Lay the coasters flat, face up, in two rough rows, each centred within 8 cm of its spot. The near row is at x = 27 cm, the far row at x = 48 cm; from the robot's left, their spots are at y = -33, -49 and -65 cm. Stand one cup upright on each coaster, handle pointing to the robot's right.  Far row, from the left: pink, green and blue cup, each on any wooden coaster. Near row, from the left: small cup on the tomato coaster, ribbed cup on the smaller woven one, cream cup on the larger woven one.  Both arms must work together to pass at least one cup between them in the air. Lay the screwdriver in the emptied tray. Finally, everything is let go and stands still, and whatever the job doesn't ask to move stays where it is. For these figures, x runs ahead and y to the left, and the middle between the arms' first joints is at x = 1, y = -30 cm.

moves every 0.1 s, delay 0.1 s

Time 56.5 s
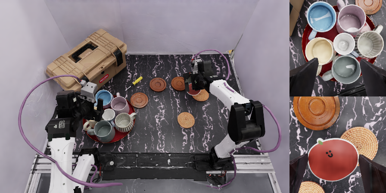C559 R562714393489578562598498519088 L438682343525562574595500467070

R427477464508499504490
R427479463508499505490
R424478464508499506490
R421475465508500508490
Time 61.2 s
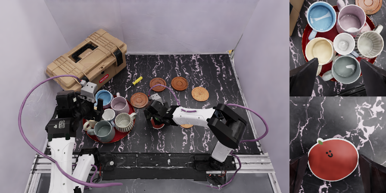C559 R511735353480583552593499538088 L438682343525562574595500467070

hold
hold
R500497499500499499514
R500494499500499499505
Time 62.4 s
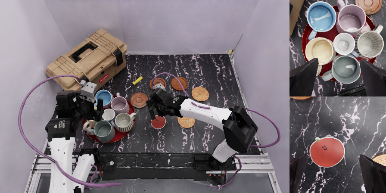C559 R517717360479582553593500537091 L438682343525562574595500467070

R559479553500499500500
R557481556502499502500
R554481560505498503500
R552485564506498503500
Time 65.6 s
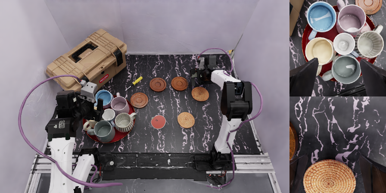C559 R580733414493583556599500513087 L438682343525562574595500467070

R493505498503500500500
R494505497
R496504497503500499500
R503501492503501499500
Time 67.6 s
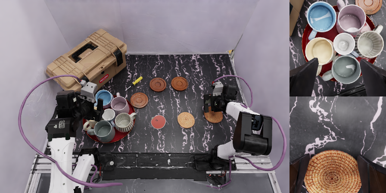C559 R593736372492581558599501512083 L438682343525562574595500467070

R496481489494499500500
R496466498494501500500
R499450508495505499500
R493437521499505498500
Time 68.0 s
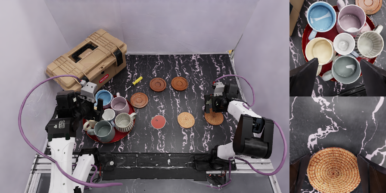C559 R592732370491584554599503513083 L438682343525562574595500467070

R486434525500504497500
R463448531503499497500
R445463536505496498500
R428486535504494499500
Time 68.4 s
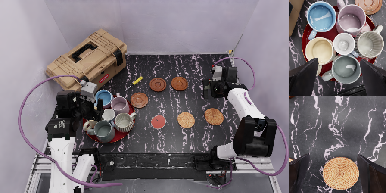C559 R584712383491580560599501515083 L438682343525562574595500467070

R421496534503493500500
R420497534505493500500
R420493536507493500500
R419491533508493500500
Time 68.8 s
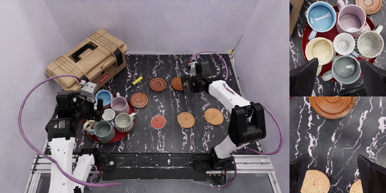C559 R556714390481581556595502530083 L438682343525562574595500467070

R418491530508493501500
R418493523506493500500
R419495518505493500500
R420498511503493499500
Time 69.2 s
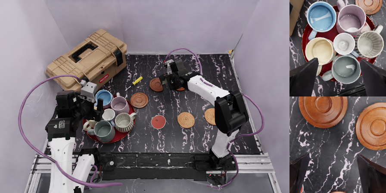C559 R527716396473579555590502543083 L438682343525562574595500467070

R422501503501492497500
R423501500501492497500
R422501500501492497500
R425502505504492500500
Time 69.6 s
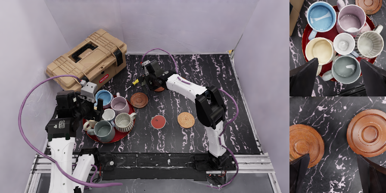C559 R497718397465578552584502555083 L438682343525562574595500467070

R428503509506493502500
R452518508506496501500
R471529508505499500500
R495531506502500497500
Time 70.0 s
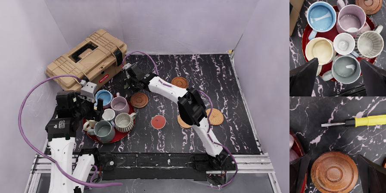C559 R474724397457575550577502564083 L438682343525562574595500467070

R507526507500500496500
R511515507501500497500
R509506506
R507501507
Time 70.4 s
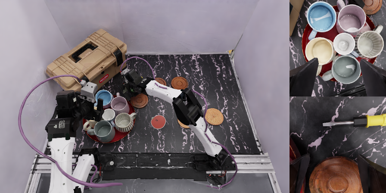C559 R473733396458577548576502564083 L438682343525562574595500467070

R506496508
R506495508
R506496507
R505496505
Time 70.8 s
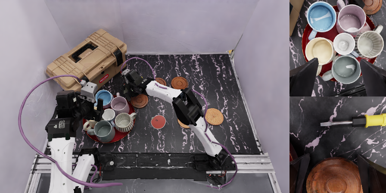C559 R473734397458577548576501565083 L438682343525562574595500467070

R502495503
R500495501
R499495500
R499495500
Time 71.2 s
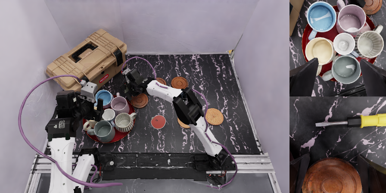C559 R474734398459577549576500565083 L438682343525562574595500467070

R500495500
R500495500
R499495500
R499495499
R499496499
R500496500
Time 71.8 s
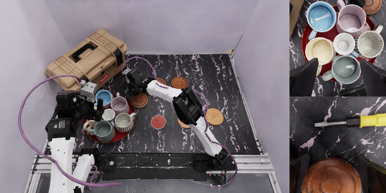C559 R475734398459577549576499564083 L438682343525562574595500467070

R500496500
R500496500
R499496500
R500496500
R500497500
R500497500
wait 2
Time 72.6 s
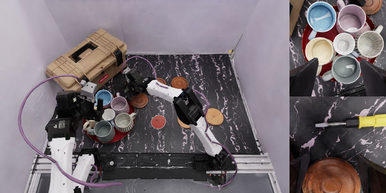C559 R475733398459576550576500564083 L438682343525562574595500467070

R500502499
hold
R500502499
R501502500
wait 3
R495494505503501503500 L494499515504494500464
R490485511507502506500 L488498529509487500464
R489481512509502508500 L480509548513478500475
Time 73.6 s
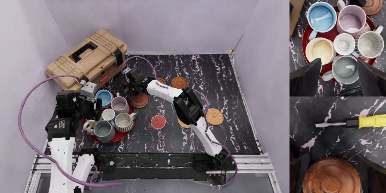C559 R474732398459576550577499564083 L438681345524561575595501469048

R488478513510502509500 L474522561515472500500
R497482508508499507500 L472534567514469500500
R503485505507495506500 L470535570515468500500
R512490496506487504500 L473530563514471500500
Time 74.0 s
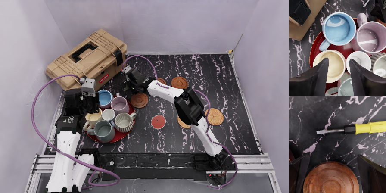C559 R474730400456571554577499564083 L432692358506557582600503491035

R517492489506479502500 L477524554513475501500
R525493486506474502500 L484518537509483502500
R529492486506470502500 L489514523506490503500
R531493487506469502500 L494507512504495502500
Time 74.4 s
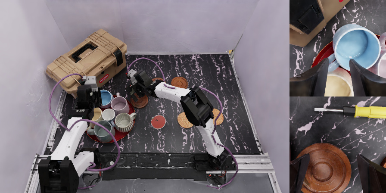C559 R483730395449572548567497575083 L427706372488555582599505510035

R532495487506469501500 L496504506503497501500
R535499486504473501500 L498502503502498501500
R538503485502476500500 L498502502
R540506484500478499500 L498504500
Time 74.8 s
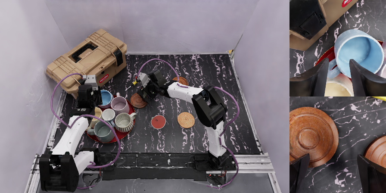C559 R497730391441572537548494587083 L426706374486553583599506512035

R542507483498480499500 L498504500
R543508483498481499500 L499504500
R544509482497481499500 L499503500
R543508484497481499500 L501502500
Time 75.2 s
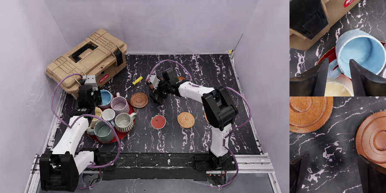C559 R512730389439573530536492593083 L425707374485553583599507514035

R542508485497481500500
R541505490497481501500
R540503493498481501500
R540503493497482502500
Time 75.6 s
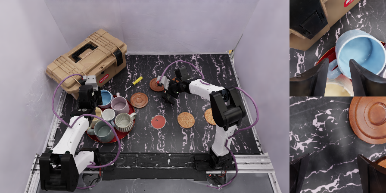C559 R527731389438575523524491597083 L425707374484553584599507514035

R538502494498482502500
R537500496498482503500
R537503496497482503500
R537506497495483503500
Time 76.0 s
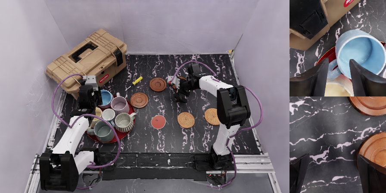C559 R543730391437576517513488598083 L425707374484553584599507514035

R537511496493483503500
R537514496491484503500
R536513497491485504500
R536511500491487504500
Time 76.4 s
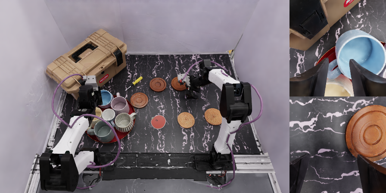C559 R557729396438578512501486599083 L425707374484553584599507514035

R535510501491489504500
R533511502491491504500
R532511503490492503500
R528513501490493502500
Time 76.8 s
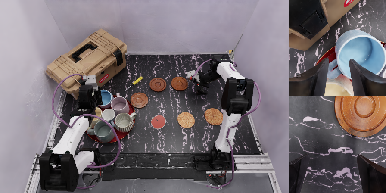C559 R571729402439579507494486599083 L425707374484553584599507514035

R525514500489494502500
R517515493489496502500
R510515490488497503500
R494504483486499504500
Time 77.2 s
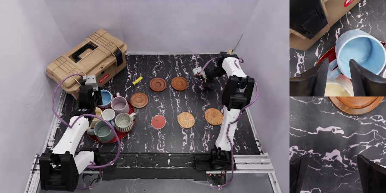C559 R580729407441580505490487599083 L425707374484553584599507514035

R481492481485500504500
R475481478485501504500
R472474476484503504500
R477480480487502504500
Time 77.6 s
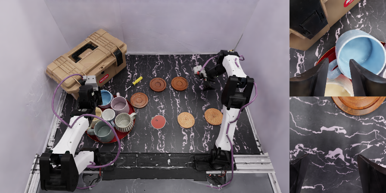C559 R579726406441581500489492599083 L425707374484553584599507514035

R485485485490501504500
R492491488493501504500
R494494490494501504500
R494497490494502504500
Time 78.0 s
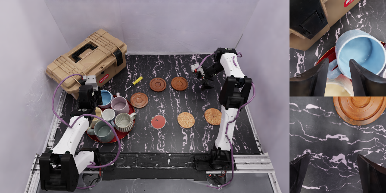C559 R575722404441580497489496599083 L425707374484553584599507514035

R494497490494502504500
R494497490494502504500
R494497490494501504500
R494497491494501504500
R495497494496501504500
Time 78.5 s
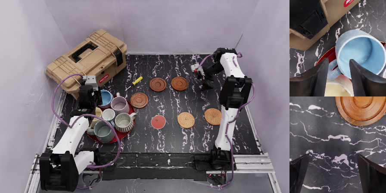C559 R575722403440580495489498599083 L425707374484553584599507514035

R496498498498501503500
R497500500
R498501501
R499502502
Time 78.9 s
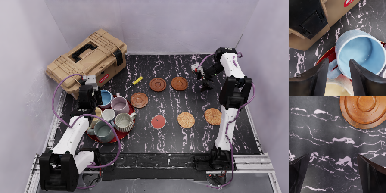C559 R574721401438578493490501599083 L425707374484553584599507514035

R500502502
R500502502
R500503501
R501503501
R501503501
R500503501
R500503501
R487500510501505501500
R474496519502511502500
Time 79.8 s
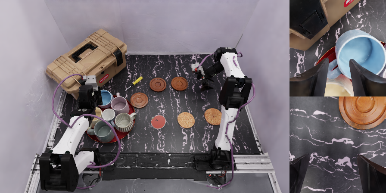C559 R574720402438578494491500600083 L425707374484553584599507514035

R453492529502517503500
R437489535502521503500
R424485539502526502500
R419481543503530501500
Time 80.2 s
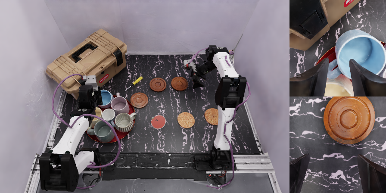C559 R561720408437578501504501600083 L425707374484553584599507514035

R415478541505534502500
R415476541507536502500
R414476533508538503500
R413477524509539504500
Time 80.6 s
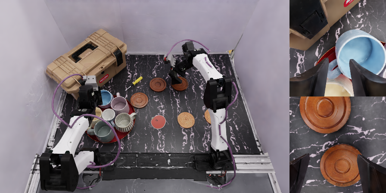C559 R532719415439578514528504596083 L425707374484553583599507514035

R415482509509539505500
R416483499510539505500
R419486490510538505500
R421487486511537506500
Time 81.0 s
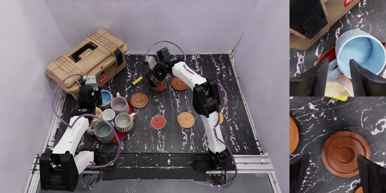C559 R503722410446579529553505585083 L425707374484553583599507514035

R426491485512534506500
R432497486512531506500
R451511496511524506500
R468528505510518505500
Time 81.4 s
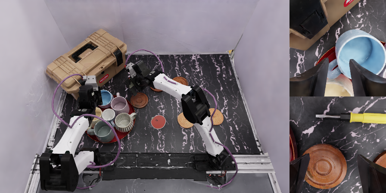C559 R478723397452577543570503572083 L425707374484553583599507514035

R490535513507511501500
R508536517504508498500
R510522516504505498500
R507512514505504499500
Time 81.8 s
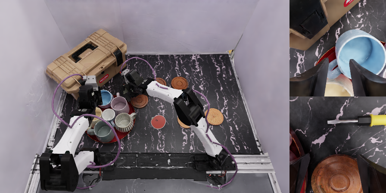C559 R473733394455577546574503567083 L425707374484553583599507514035

R504505513506504500500
R502502512506503500500
R502502512506503500500
R503503512506503500500
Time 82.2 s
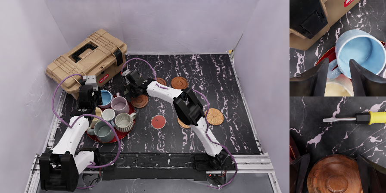C559 R473734395456577546575503566083 L425707374484553583599507514035

R503502511506503500500
R502501510505503500500
R501498508504502500500
R500498506
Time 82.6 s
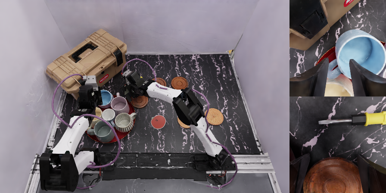C559 R474735397457575550576500565083 L425707374484553583599507514035

R501499503
hold
hold
hold
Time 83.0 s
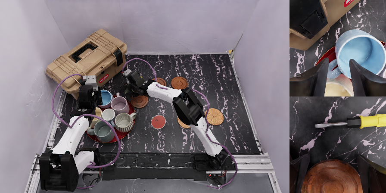C559 R474735398458574552577499564083 L425707374484553583599507514035

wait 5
R497498499501500502500 L498494505505497506500
R495498500502500504500 L496489511510495512500
R498499498502497504500 L492501517510495513500
R503501495502495503500 L485511522509494511500
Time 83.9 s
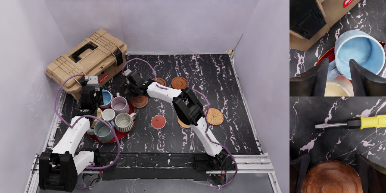C559 R474735398457574552577499564083 L427707375482550585598511514035

R510499488502489502500 L485523518503495505500
R519499480501484501500 L491528512499498501500
R531500472499476499500 L493513509
R540500468499471497500 L495503508
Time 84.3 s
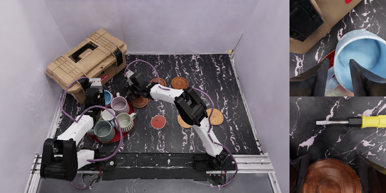C559 R476735397450570551571500570083 L425716377478551583597516516035

R545501468499469496500 L497497508504499500500
R547501469499468496500 L497497506503499500500
R550504469498472496500 L497499505
R552506469496475495500 L497500504
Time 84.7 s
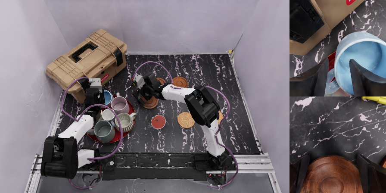C559 R490735391440571538552499585083 L425716378478549584597516517035

R555507468495479495500 L497500504
R557509468493481494500 L497499502
R557509469493482495500 L498499501
R557509470493483495500
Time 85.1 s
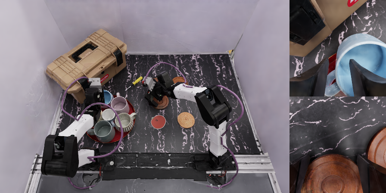C559 R505735388436572527537498593083 L424716379477548584597515518035

R555508472494483495500
R555508472494483496500
R553505478495483496500
R552503482496484497500
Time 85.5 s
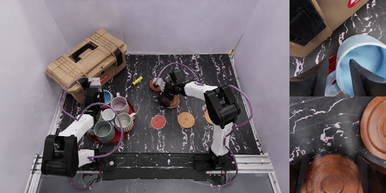C559 R520735387434573519526498597083 L424716379477548585597515518035

R552503483495484497500
R552502484496484496500
R552502486496484496500
R549502487495484498500
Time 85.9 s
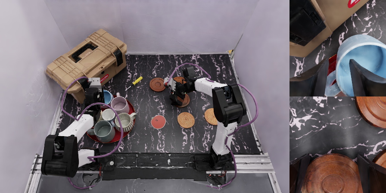C559 R537735388434574513516497599083 L424716379477548585597515518035

R545502489494484500500
R542501489494484501500
R542501491494485501500
R542501493494485500500
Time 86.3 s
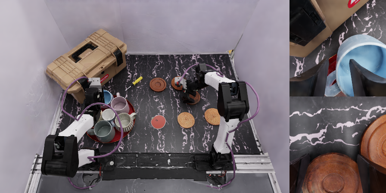C559 R553735391436576506505496600083 L424716379477548585597516518035

R542502497494487499500
R542502498493489499500
R542502500493491498500
R541502501493492497500
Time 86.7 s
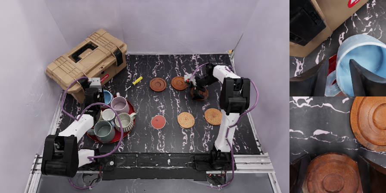C559 R567735397436577501496496600083 L424716379477548585597516518035

R536501501493492497500
R531501500493493498500
R521500496493494499500
R513499492493496500500
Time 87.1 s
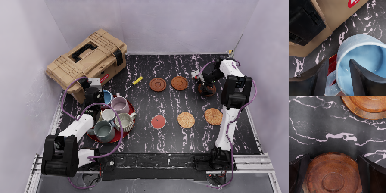C559 R579736404439580498491496600083 L424716379477548585597516518035

R496487486492498501500
R482475484491500502500
R475460482491501502500
R471449482491502503500
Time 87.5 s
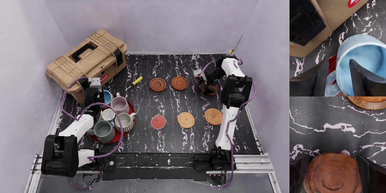C559 R581734405441581496489497599083 L424716379477548585597516518035

R473453485494502504500
R479459488497501505500
R486468487497502505500
R489473488497502505500
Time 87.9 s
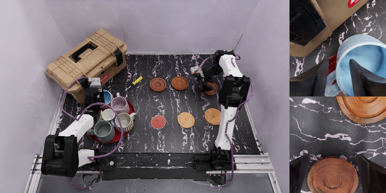C559 R577728405441581494488499599083 L424716379477548585597516518035

R489474489497502505500
R489474489498502505500
R489475489498502505500
R489476489497502505500
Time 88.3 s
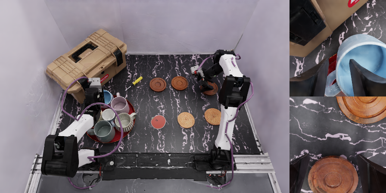C559 R577727404441581494488499599083 L424716379477548584597516518035

R490477489498502505500
R491483491498501504500
R494491495498501503500
R496499497
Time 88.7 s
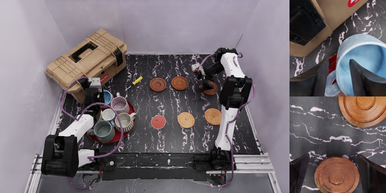C559 R575721402438578495490499600083 L424716379477548584597516518035

R498504499
R499505501
R500506502
R501506502
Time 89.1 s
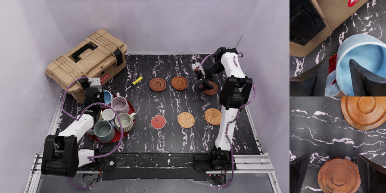C559 R574720401437578494491501600083 L424716379477548584597516518035

R501506502
R501506502
R501506502
R501506501
R501506501
R501505501
